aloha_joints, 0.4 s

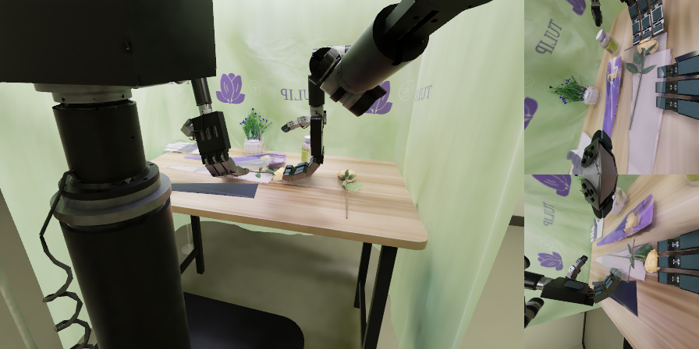R joints 153 -89 -59 -33 -39 89 89, 593 -125 126, 6 99 -10, 56 5 83, 114, tips -112 -42 144, -160 -171 130, -135 -194 128, -109 -213 122. L joints 30 93 79 32 -2 -101 -14, 535 102 101, 96 0 -27, -16 -82 -55, 114, tips -111 41 144, -159 172 130, -134 194 129, -109 215 122. Camera -374 -331 408, 88 27 -38, 29 -96 0
[0.526, 1.619, 1.377, 0.554, -0.030, -1.769, -0.242, 1.00, -0.111, 0.041, 0.144, -0.159, 0.172, 0.130, -0.134, 0.194, 0.129, -0.109, 0.215, 0.122, 2.678, -1.562, -1.037, -0.576, -0.687, 1.547, 1.555, 1.00, -0.112, -0.042, 0.144, -0.160, -0.171, 0.130, -0.135, -0.194, 0.128, -0.109, -0.213, 0.122]

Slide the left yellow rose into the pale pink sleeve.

[0.526, 1.619, 1.377, 0.554, -0.030, -1.769, -0.242, 1.00, -0.112, 0.041, 0.144, -0.160, 0.173, 0.130, -0.134, 0.194, 0.129, -0.109, 0.215, 0.122, 2.708, -1.544, -1.036, -0.506, -0.685, 1.517, 1.528, 1.00, -0.112, -0.042, 0.144, -0.159, -0.171, 0.130, -0.135, -0.194, 0.128, -0.108, -0.213, 0.122]
